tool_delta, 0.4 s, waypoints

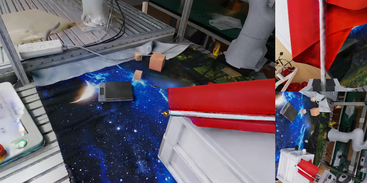R 354 199 180, 26 97 0, 1 0 100, 7. Camera 453, 4 66 75, 100 -6 0

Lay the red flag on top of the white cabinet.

R506499523500500500493
